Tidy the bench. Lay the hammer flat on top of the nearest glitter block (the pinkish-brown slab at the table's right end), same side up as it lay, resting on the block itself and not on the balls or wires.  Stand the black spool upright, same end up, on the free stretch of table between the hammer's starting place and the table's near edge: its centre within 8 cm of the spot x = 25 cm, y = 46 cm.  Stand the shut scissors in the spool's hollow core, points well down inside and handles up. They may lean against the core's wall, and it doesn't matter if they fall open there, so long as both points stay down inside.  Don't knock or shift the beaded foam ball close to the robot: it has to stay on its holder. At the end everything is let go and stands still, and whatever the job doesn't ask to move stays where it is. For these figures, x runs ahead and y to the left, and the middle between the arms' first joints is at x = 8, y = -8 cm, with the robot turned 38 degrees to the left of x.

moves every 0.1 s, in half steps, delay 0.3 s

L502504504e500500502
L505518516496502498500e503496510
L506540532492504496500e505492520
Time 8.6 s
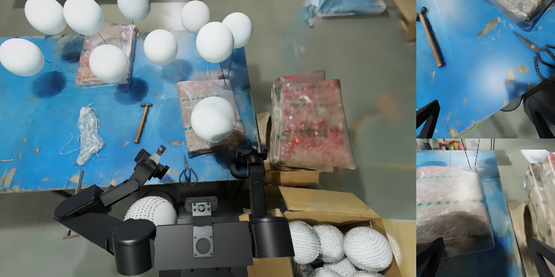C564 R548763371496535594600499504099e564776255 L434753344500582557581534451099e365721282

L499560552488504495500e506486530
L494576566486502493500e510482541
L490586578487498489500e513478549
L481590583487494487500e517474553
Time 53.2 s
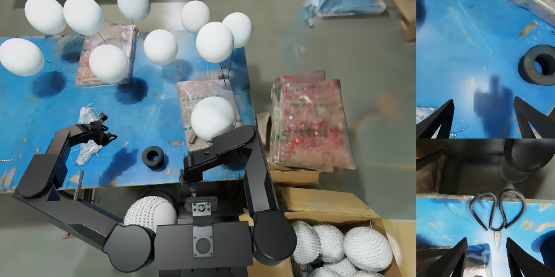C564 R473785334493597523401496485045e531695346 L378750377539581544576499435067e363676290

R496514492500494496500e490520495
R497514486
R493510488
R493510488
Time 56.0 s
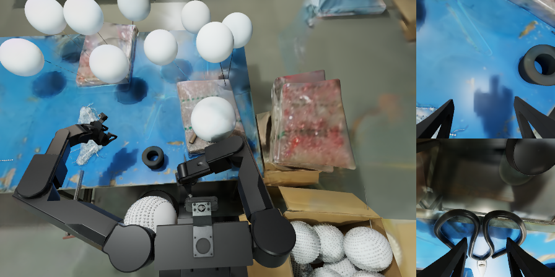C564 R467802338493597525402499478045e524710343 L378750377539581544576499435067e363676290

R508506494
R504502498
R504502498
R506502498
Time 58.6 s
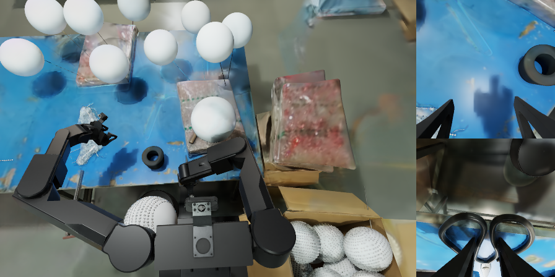C564 R472800334498597523402502480026e529711343 L378750377539581544576499435067e363676290

R498386498500522536490e577452514
R500382506506520536490
R498382500502522538490
R498388496502520536490
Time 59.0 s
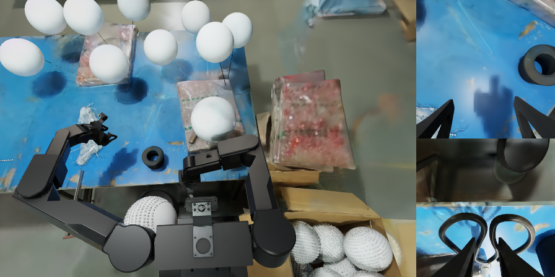C564 R472782333485596522401486493026e542708345 L378750377539581544576499435067e363676290

R494386498504520536490
R486394505504522536490
R479402511502522536490
R469416516500522536490e526482498
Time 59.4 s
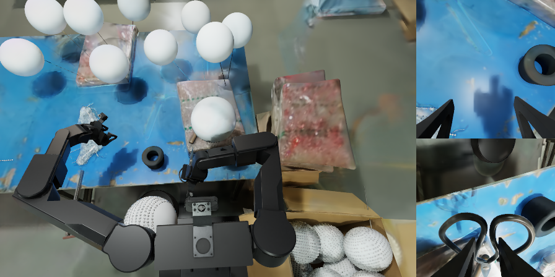C564 R473764331467591524408463513026e556704345 L378750377539581544576499435067e363676290

R463424522502522534490e516490499
R467442522494522530490
R467452518486522529490
R471468518480526527490
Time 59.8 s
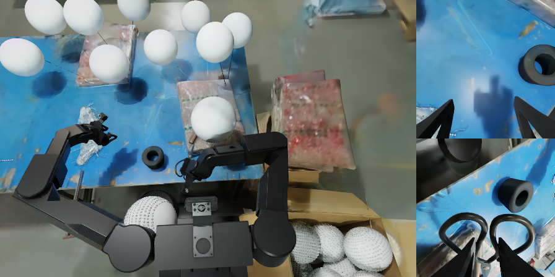C564 R469751333453584528420446528026e562703344 L378750377539581544576499435067e363676290

R469478518478526527490
R466476526480526527490
R464478530481526525490
R460480530481526525490
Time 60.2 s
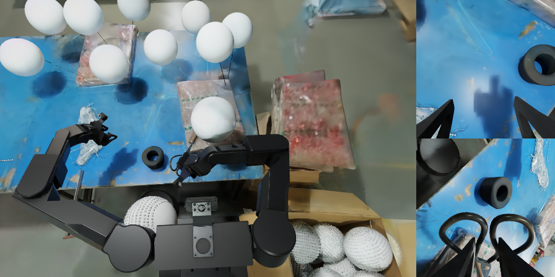C564 R462744336441576528440436548026e565708343 L378750377539581544576499435067e363676290

R456480528478526527490
R448480525478524529490
R443480521480522529490
R440484525480522527490
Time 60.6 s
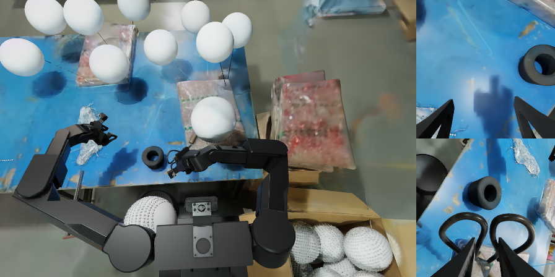C564 R458742342435570529462437568026e565717340 L378750377539581544576499435067e363676290

R440484529478524527490
R440486533478526527490
R438486532480524527490
R438488530480524527490
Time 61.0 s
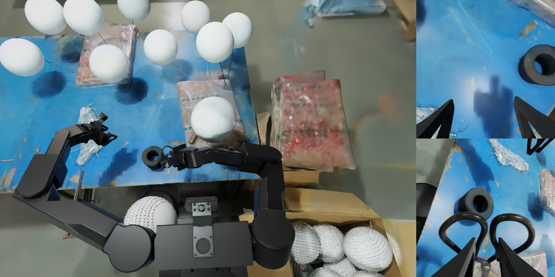C564 R450742345429564530483443580026e561725338 L378750377539581544576499435067e363676290

R438486532478524527490
R440486531478524529490e443530487
R440486531478524527490
R440488531479524525490
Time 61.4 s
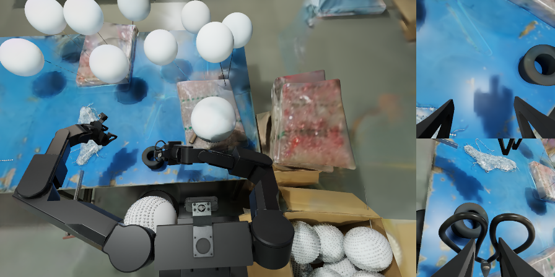C564 R440742352424555534510457590026e552735334 L378750377539581544576499435067e363676290

R436486528478524527490
R440486525480522527490
R451486523485518521490
R461488520487516517490e456500495
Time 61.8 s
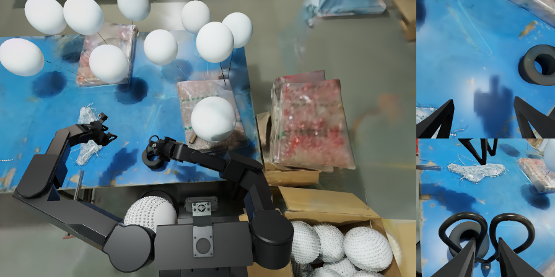C564 R430742359421547540532475591026e543741330 L378750377539581544576499435067e363676290

R473484512493510512490e474488506
R474486504496504508490
R470484502496504508490
R468480504495506510490
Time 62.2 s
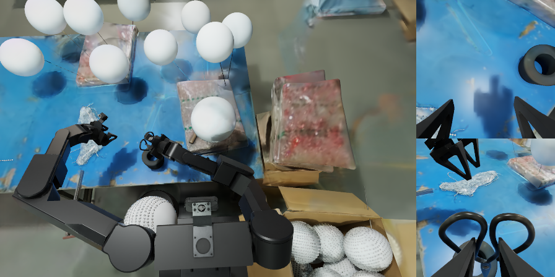C564 R425743363421542546546489588026e536744327 L378750377539581544576499435067e363676290

R466476502495504510490
R472480504493506510490e474486506
R475482509493506510490e477484509
R476482505500504506490
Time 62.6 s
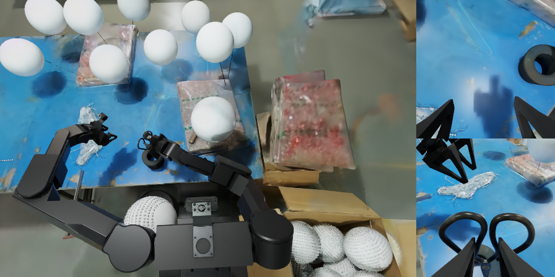C564 R422743364422540547549493587026e533744327 L378750377539581544576499435067e363676290

R476478499
R476474493
R480476493
R482478495
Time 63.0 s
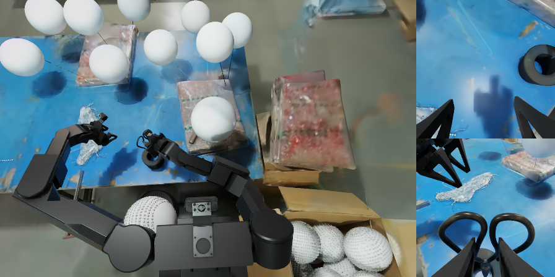C564 R420744367422540549554500584026e531744327 L378750377539581544576499435067e363676290

R486478495
R492484500
R498492502
hold
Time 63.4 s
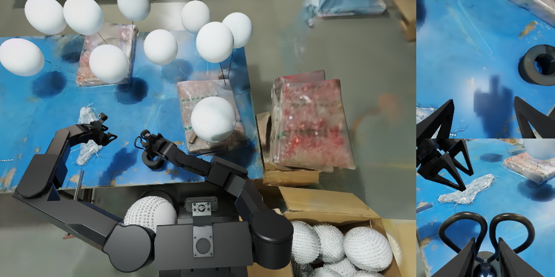C564 R418742365421538548553501585026e530744327 L378750377539581544576499435067e363676290

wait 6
R496526502
R494552504
R494578504
R496586502494502498490
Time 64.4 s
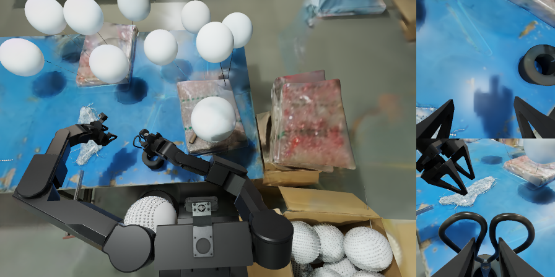C564 R418741366421536549553500585026e529743327 L378750377539581544576499435067e363676290

R498568496492500498490e502506496
R498554494494500498490e502498502
R500548498
R507530510
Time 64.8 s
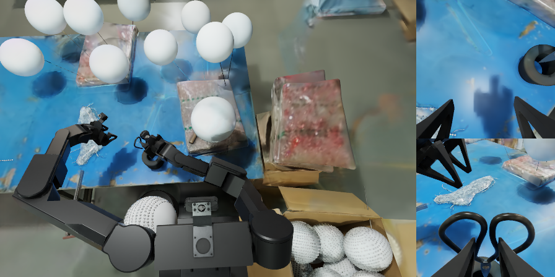C564 R416752367421537549553501585026e528744326 L378750377539581544576499435067e363676290

R509536513
R506534504
R504540502
R504532500e504496504
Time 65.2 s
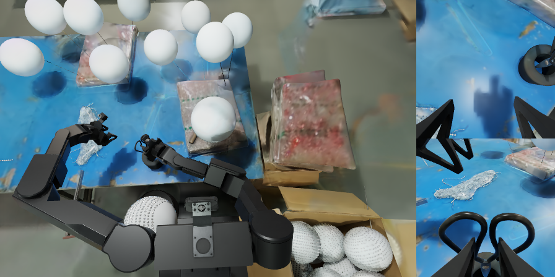C564 R415756367421536549553500585026e528744326 L378750377539581544576499435067e363676290

R502528498e502494506
R502526496
R508520508
R506520508
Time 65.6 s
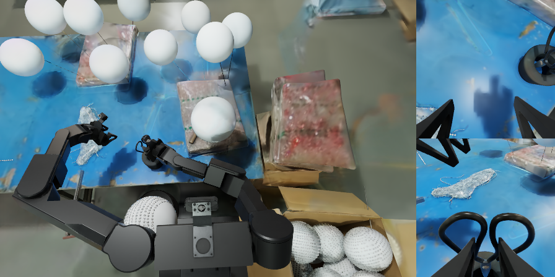C564 R414761366421537548552500585026e527744326 L378750377539581544576499435067e363676290

R504524504
R504520502
R502514498e502494504
R502510496e502494504
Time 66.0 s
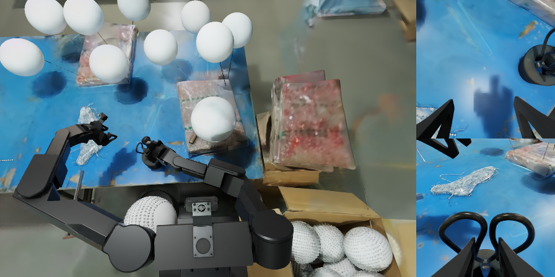C564 R415764368421537549553499585026e527744326 L378750377539581544576499435067e363676290

R504506498
R506502504
R506502504
R506502504
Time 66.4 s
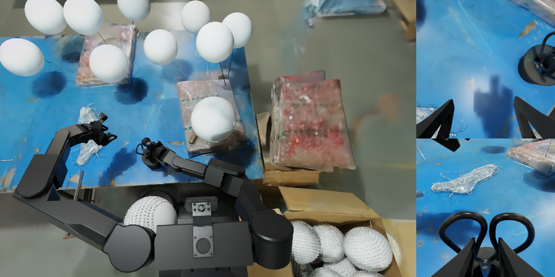C564 R414765367421537549552500585026e527743326 L378750377539581544576499435067e363676290

R506502504
hold
R502500502500500500515
R502500502500500500515
R502500502500500500514
R502504500
R502504500
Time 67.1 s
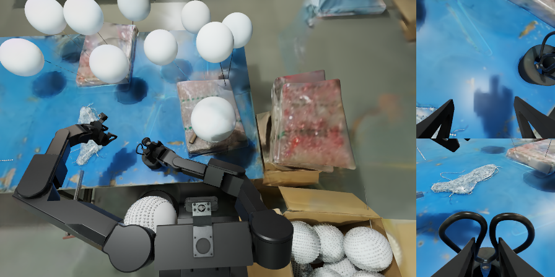C564 R414765367421537549552500585036e527743327 L378750377539581544576499435067e363676290

R502504500
hold
R516496493
R529490484
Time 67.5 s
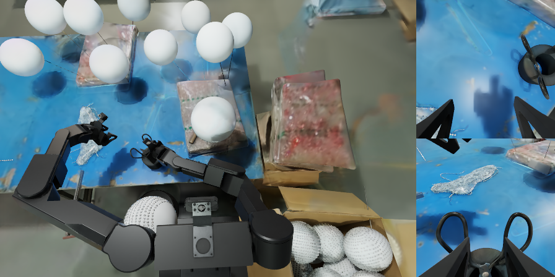C564 R414765367421537549552500585039e528743327 L378750377539581544576499435067e363676290

R544478472
R542472464
R526476463
R537472454
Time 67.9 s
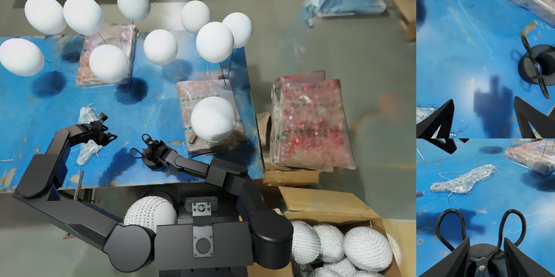C564 R418763367422538549553500585039e531744327 L378750377539581544576499435067e363676290

R555462445
R545470456e548504499
R515488475e520500501
R493504482
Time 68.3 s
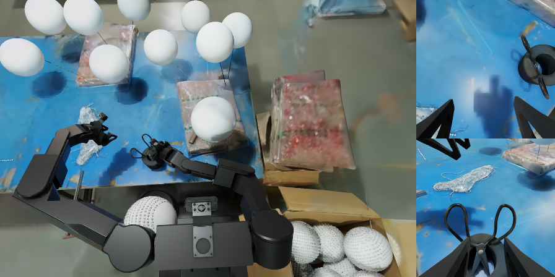C564 R428756361422538550553499584039e539745327 L378750377539581544576499435067e363676290

R493504488
R493502490
R493502490
R493500490
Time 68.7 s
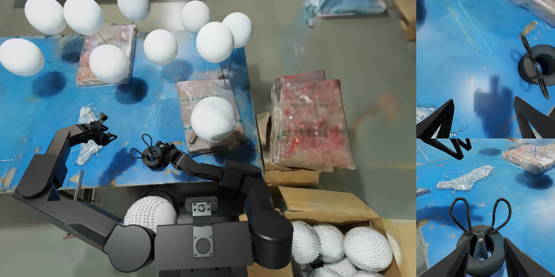C564 R431755359422538549553500585039e545745327 L378750377539581544576499435067e363676290

R494500492
R494498494
R494496494
R496496496
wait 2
